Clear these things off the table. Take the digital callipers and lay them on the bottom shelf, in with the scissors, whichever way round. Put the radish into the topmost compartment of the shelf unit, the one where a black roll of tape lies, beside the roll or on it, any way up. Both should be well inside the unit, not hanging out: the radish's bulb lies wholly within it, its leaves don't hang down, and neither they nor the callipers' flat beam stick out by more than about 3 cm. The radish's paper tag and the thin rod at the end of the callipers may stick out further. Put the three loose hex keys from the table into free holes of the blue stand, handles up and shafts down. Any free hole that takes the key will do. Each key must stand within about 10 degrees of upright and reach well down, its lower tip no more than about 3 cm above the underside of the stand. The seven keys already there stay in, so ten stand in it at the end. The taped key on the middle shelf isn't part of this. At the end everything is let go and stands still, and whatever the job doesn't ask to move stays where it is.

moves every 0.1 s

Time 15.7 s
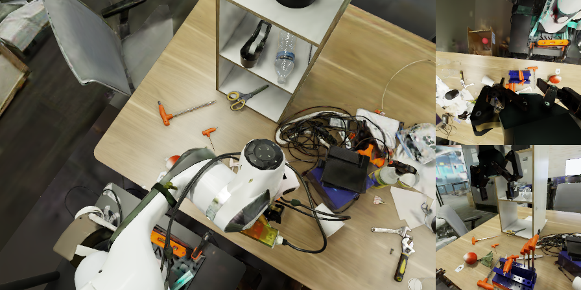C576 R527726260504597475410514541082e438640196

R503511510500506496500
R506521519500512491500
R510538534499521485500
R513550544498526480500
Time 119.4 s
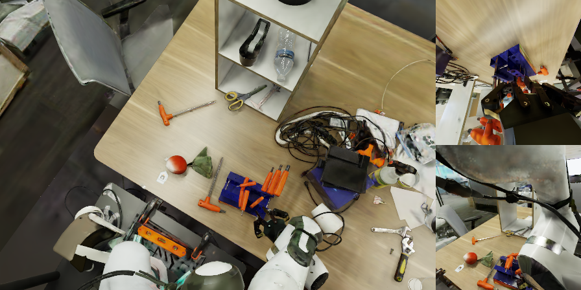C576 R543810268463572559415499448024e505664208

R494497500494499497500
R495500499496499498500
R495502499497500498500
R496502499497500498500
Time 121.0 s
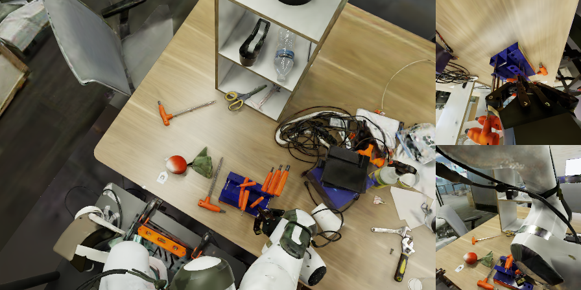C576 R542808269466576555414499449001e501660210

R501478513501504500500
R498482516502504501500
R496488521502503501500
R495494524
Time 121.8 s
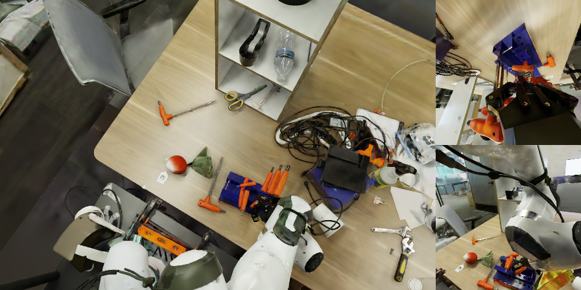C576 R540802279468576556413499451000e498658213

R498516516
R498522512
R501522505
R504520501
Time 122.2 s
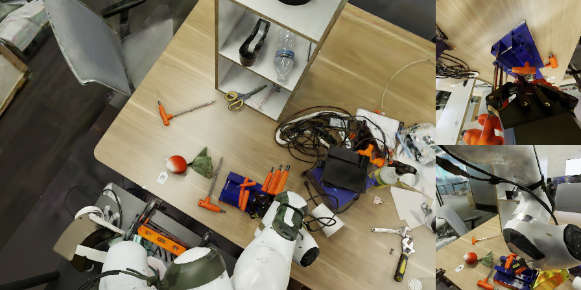C576 R538807281468577556412498452000e500659214

R509514494
R513509488
R516505482503499499500
R515504478503499499500
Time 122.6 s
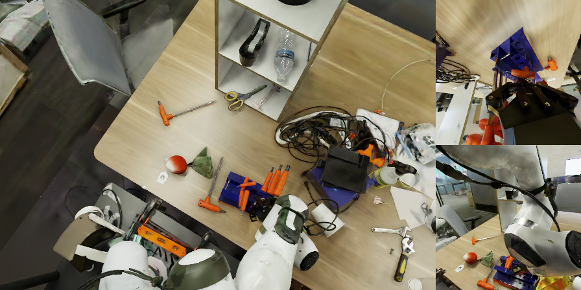C576 R540809278469577556411497454000e501661213

R511502476503498499500
R506501475504497500500e504504483
R502501472503496500500e502502482
R500500469503496500500
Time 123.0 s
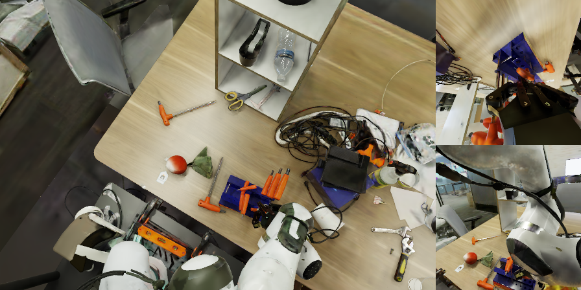C576 R542809272470577556411498455000e501661210

R499500476503497500500
R496500484503497500500
R494499492503496501500
R495498497503496500500
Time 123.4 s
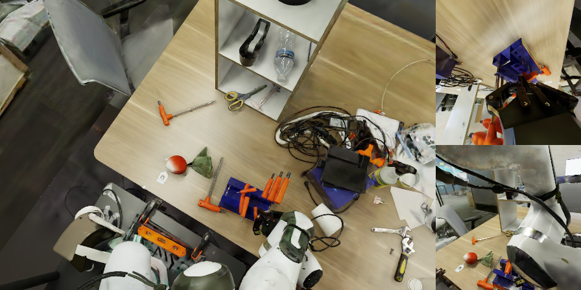C576 R543809267470577556411498455000e501661208

R496498499503496500500
R496497499503496500500
R497498499503497501500
R499498498502498501500
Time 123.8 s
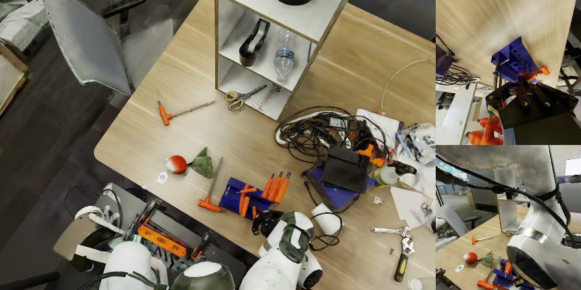C576 R541809268468576557412499453000e501661208

R501499498
R502499499
R502500500
R503500500
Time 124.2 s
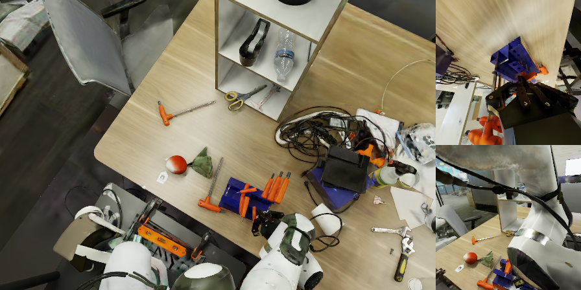C576 R541808267468575557412499452000e501661207

R503500501
R502501501
hold
hold
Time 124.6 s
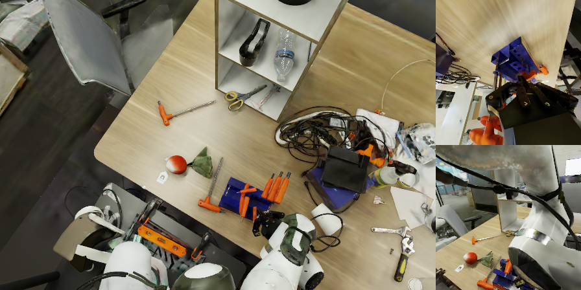C576 R542808267468575557412499452000e501661207

hold
hold
hold
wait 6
R509494500
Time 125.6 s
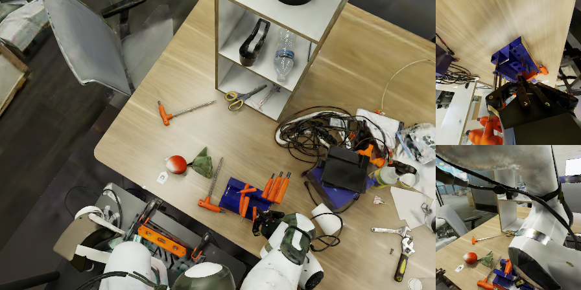C576 R542808267468575557412499452000e501661207

R518486499
R519478499499507503500
R516471498497513507500
R505467497494523512500
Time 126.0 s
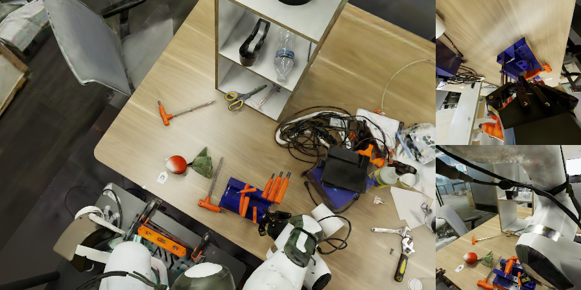C576 R547805267469575559409495458000e500660207

R495463496492531515500
R485462496490539518500
R475462494488543520500
R470463493487545520540
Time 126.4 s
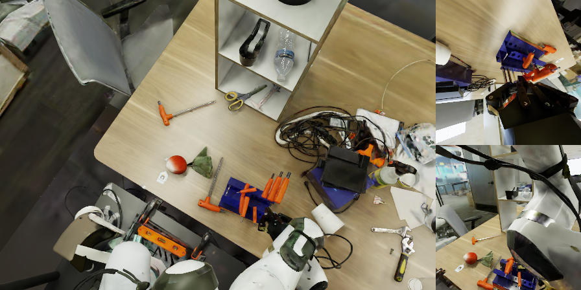C576 R546796268477574563403475494002e492653209

R468466493485546520540
R468470495485546519538
R467474497485547519529
R467479502487548519520
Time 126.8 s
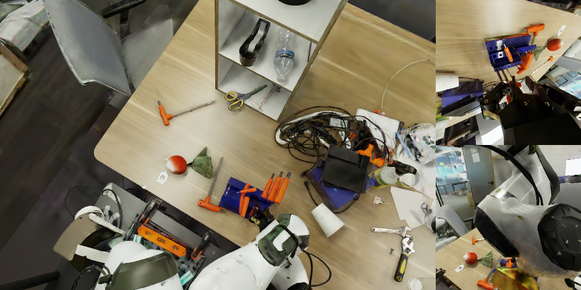C576 R540788269487577563419456538034e477645214

R467484504488548519511
R467490509490549519500
R468494512492549518500
R469500518495550517500
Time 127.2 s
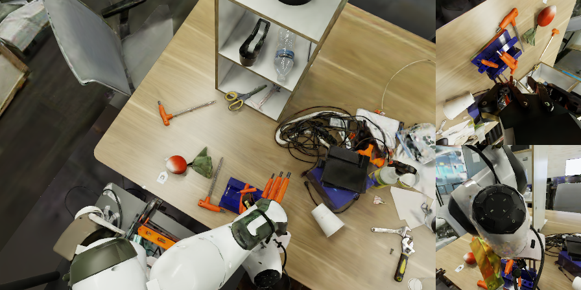C576 R532784277500579561456445571041e465641219

R470505522497550516500
R471510523498549517500
R471513523500549518500
R471515518501548519500
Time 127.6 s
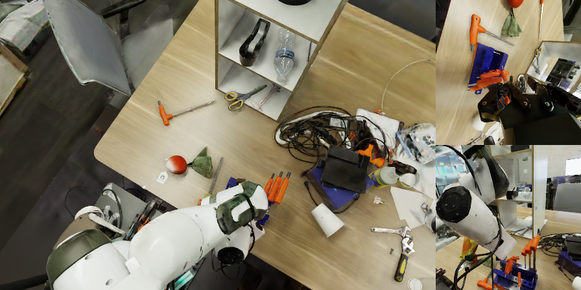C576 R524786288516579560504439579041e460641224

R472518516502548521500
R472521511503547524500
R472522508504545526500
R470523503504543528500
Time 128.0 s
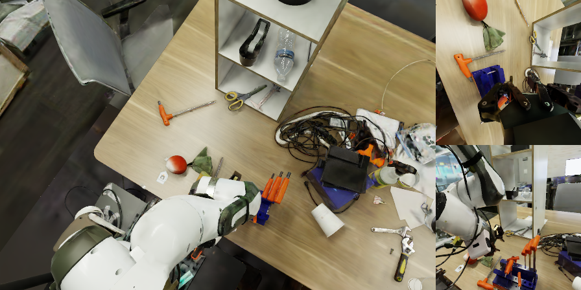C576 R517789294526579556551439561041e463642226

R467523499505543530500
R465521495505540530500
R464518493505538529500
R462518490505538530500e499502509
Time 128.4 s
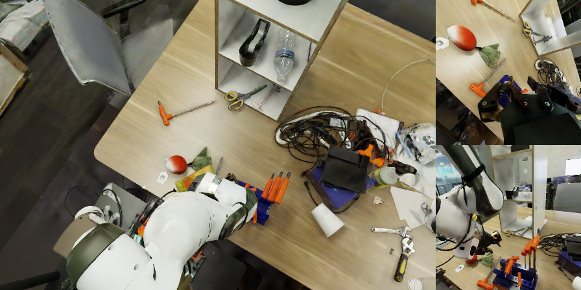C576 R509794295526581553584454529041e468644228

R460519487506539531500
R459523482506540531500
R460526479505540530500
R465534474505537527500
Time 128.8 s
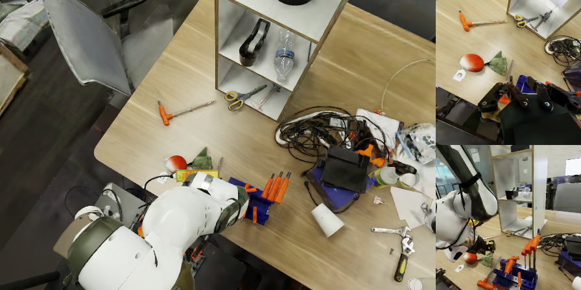C576 R500800294521584551598481492041e469645232

R468540473505534524500
R476546470503525518500
R484550468501517512500
R490547470499510508500
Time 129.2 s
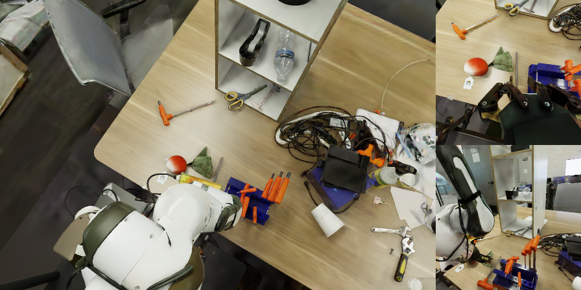C576 R496811288519584551595497469041e473649238

R494544472498507505500
R494538476498504504500
R494533479498501502500e519521521
R494523485497500502500e511514516
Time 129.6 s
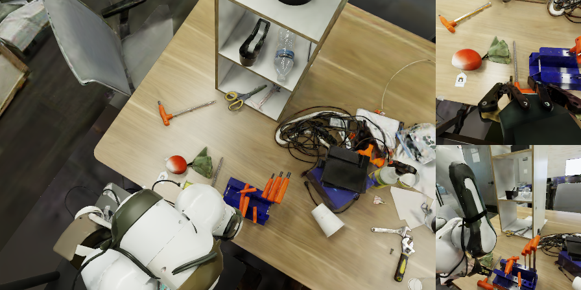C576 R496821282520584550593500464041e481654243

R493514490497499501500
R492507495498498502500
R492503495
R493502494
